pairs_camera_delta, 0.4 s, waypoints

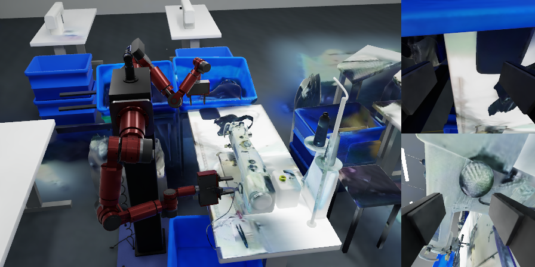R 133 232 1594, 97 -11 20, 6 96 27, 54. L -21 -202 2286, 0 84 55, 99 -8 13, 78. Camera 1228, 0 -83 -56

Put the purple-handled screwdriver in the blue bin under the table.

R: position x=-8 y=-9 z=+31 rotation rx=-0.5 ry=-17.8 rz=-5.1 grip=-2
